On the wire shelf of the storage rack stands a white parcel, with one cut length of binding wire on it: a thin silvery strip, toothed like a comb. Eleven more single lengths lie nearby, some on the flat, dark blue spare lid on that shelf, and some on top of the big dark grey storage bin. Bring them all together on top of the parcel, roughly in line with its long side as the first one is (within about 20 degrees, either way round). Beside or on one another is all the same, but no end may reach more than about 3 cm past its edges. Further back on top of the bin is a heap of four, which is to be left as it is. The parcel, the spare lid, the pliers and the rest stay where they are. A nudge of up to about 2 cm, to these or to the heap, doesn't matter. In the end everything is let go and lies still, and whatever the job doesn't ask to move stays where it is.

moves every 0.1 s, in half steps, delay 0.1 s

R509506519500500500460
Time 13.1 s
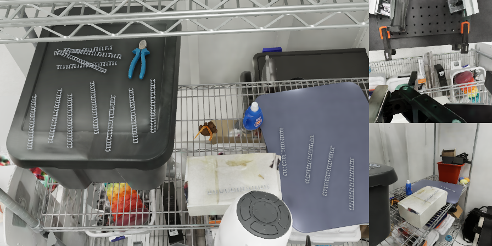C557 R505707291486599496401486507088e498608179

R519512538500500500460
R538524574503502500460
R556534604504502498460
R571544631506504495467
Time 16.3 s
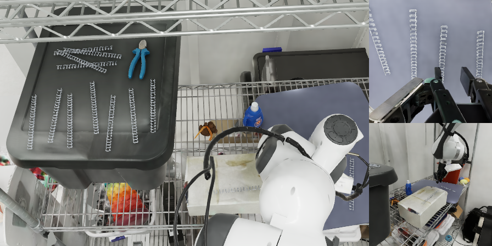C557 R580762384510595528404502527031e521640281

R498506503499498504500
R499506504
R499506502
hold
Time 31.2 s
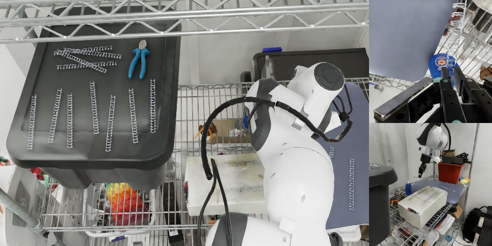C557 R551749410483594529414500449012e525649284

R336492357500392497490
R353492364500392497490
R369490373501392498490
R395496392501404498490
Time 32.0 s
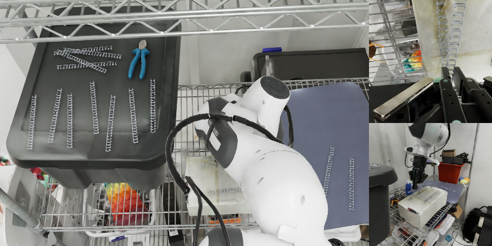C557 R508751380467595501492498400012e522632275

R499534487504484501490
R509528501506492499490
R511524513507496500490
R513518516507498500490
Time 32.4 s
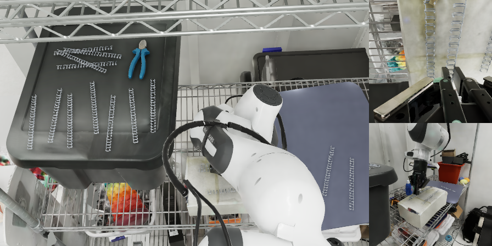C557 R506756375467594496501496400012e522632275

R512512518507500500490
R513508519510500500490
R512506521510500500490
R513504519508500499490
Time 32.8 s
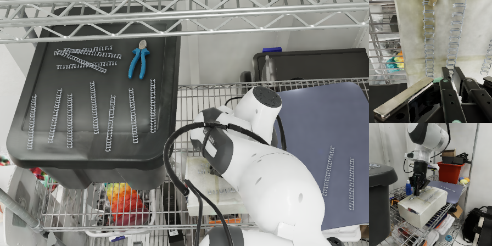C557 R506757375467594496501496400012e522633276

R512504518507500500490
R511504515507500500490
R507504510
R503502507
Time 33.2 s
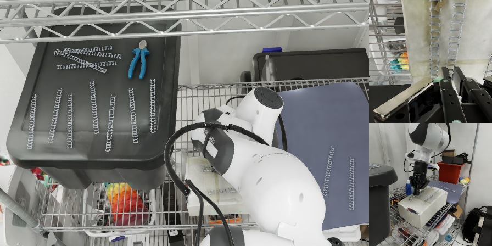C557 R507757377468595499502499400012e522633276

R498500503
R496498502
R496498502
R496498502
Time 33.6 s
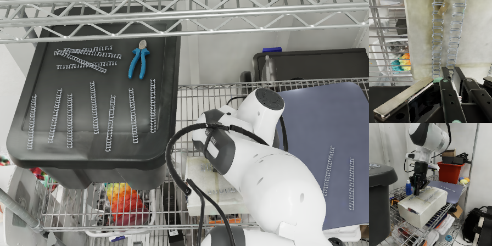C557 R508758377468595500502500400012e522633276

R496498502
hold
hold
hold
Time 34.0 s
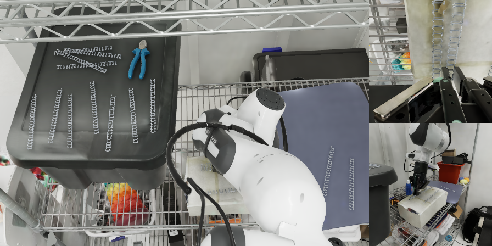C557 R508758378467595500501500400012e522633276

R499498502500500500520
R499498502500500500520
R500498500500500500520
R500498500498500499511
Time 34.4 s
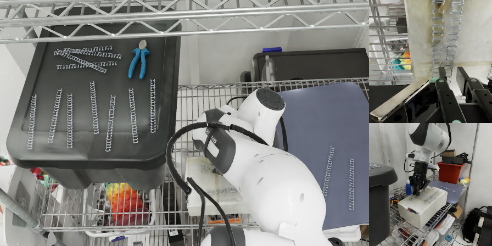C557 R507758378467594500501500400025e522633276

hold
hold
hold
hold
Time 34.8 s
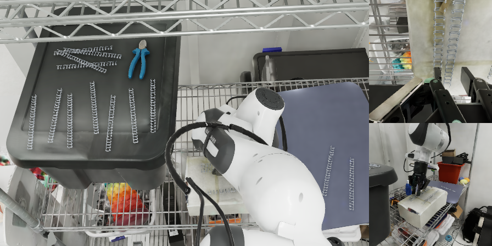C557 R507758378467595500501500400032e522633276

hold
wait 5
R504476498
R506454499
R548438502500512500500
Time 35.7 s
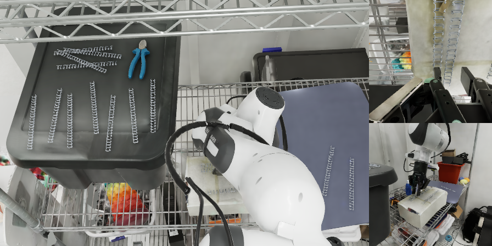C557 R508757378467595499502500400032e522633276

R588428504500526500500
R639446505500548500500
R669466504499566502500
R683486505499582502500
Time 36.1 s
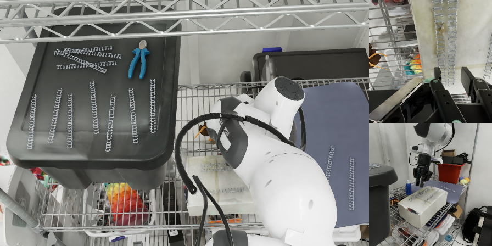C557 R521748380469595504487500401032e524630273

R682498509499594502500
R679504517500600500500
R676506524502604501500
R676518529503604500500
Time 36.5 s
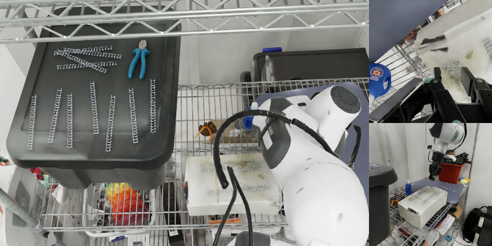C557 R551746380474595515444498417032e529630271

R679530531503606500500
R673560532503606500500
R668586533503606500500
R633618533502606497500
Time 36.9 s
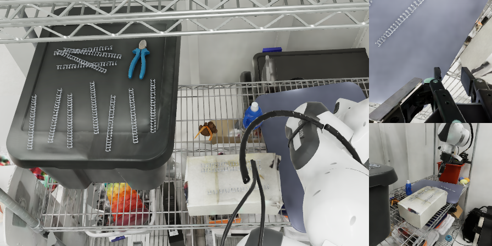C557 R578748381486596525409498458032e532635272

R603640534502606497500
R569644534502594497500
R549636535503582495500
R537616531503562495500
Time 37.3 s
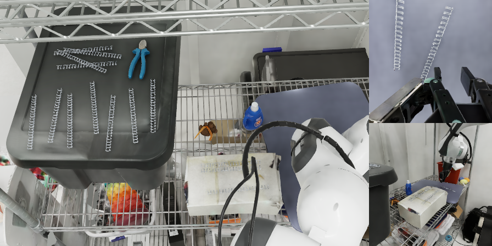C557 R593766383501596527400499509032e533647280

R532598528505546496500
R527576521505528496500
R526564516507518497500
R524550512506510499500
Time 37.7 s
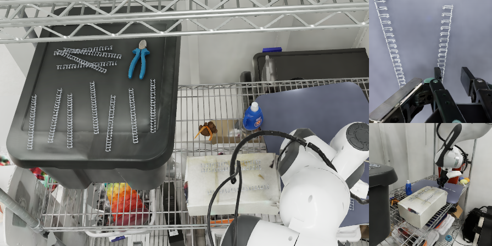C557 R595778386508596526405500530032e531658286

R520540509506506499500
R517530507504506498500
R515524503504504498500
R513522502504504498500
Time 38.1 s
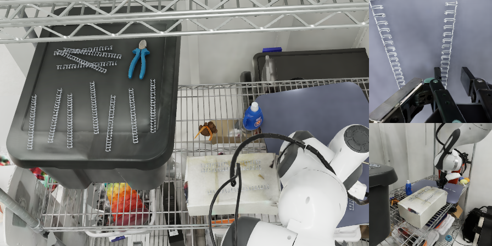C557 R596782387509596526405500531032e531662287

R511520498
R511520498
R511520498
R510518497
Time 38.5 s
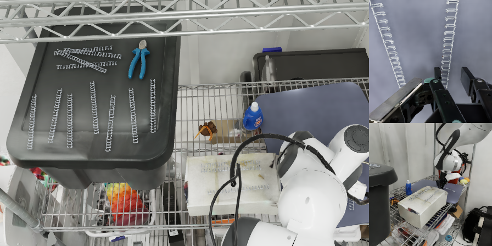C557 R596782387509596526405500532032e531663287

R508514499
R504506501
hold
R497496505
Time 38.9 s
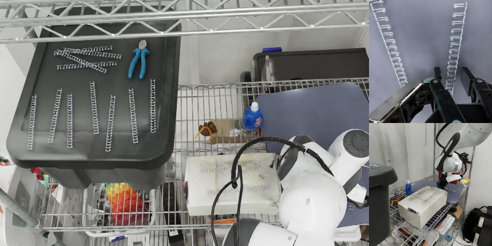C557 R598785387511596527406501533032e532665287

R495496504
R494498501
R497500498
hold
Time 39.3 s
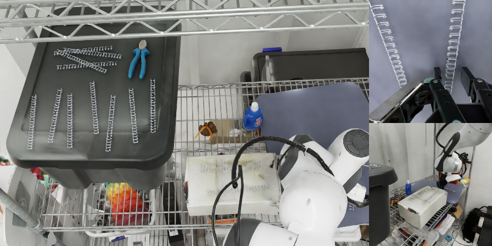C557 R598785387510596528406501533032e532665287

hold
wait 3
R497500498499500502468
R497502498499500502468
R498502496499500502471
